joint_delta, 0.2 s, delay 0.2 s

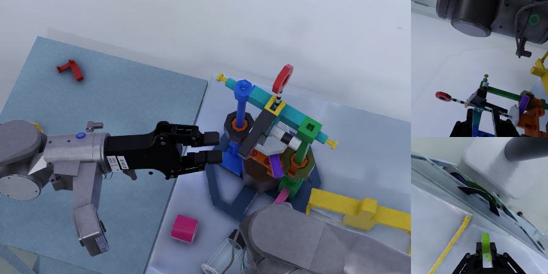R joints 91 27 -107 -108 -16 -46 69, 296 -51 45, -4 0 -100, -59 81 3, 11. L joints -57 63 83 -99 15 -39 21, 426 60 242, 29 -95 13, -24 -21 -95, 29. Camera 104 -29 1031, 39 12 -91, 29 -96 0

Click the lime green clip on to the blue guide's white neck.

R582503465578693608473489 L560541553397306556457501
